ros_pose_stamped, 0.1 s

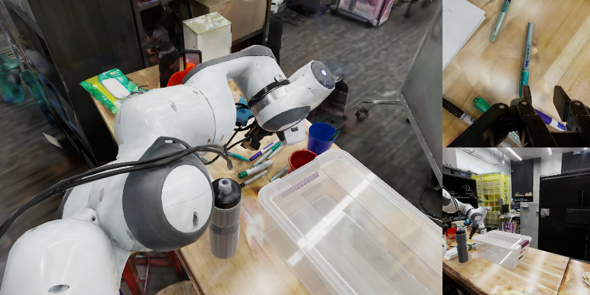R 589 504 88, -17 47 -87, 81 57 15, 32. Camera 159 -11 772, 38 57 -73, 83 -55 0
pose: {position: {x: 0.5893, y: 0.5037, z: 0.0882}, orientation: {x: -0.428, y: -0.866, z: -0.178, w: 0.185}}
gripper: {position: 0.0316}

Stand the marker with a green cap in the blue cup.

pose: {position: {x: 0.5815, y: 0.5139, z: 0.0484}, orientation: {x: -0.483, y: -0.822, z: -0.157, w: 0.257}}
gripper: {position: 0.0320}
